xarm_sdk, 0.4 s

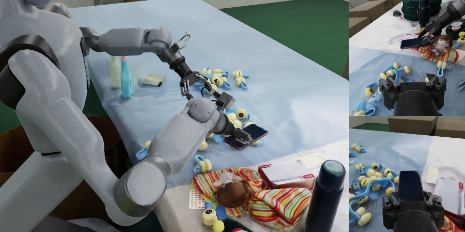R 609 -1 134, 65 40 -64, 52 -85 -1, 75. L 517 197 179, 51 -55 -66, -80 -58 -14, 90. Camera 215 -959 854, 13 84 -53, 99 -16 0
right.set_servo_cartesian([608.7, -1.3, 133.8, -179.4, -50.0, 31.0])
right.set_gripper_position(708)
left.set_servo_cartesian([516.5, 196.8, 178.6, -167.7, -47.6, -63.3])
left.set_gripper_position(850)

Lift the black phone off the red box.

right.set_servo_cartesian([566.3, 59.6, 147.4, -180.1, -50.2, 59.0])
right.set_gripper_position(513)
left.set_servo_cartesian([515.5, 196.2, 187.3, -174.2, -34.4, -78.7])
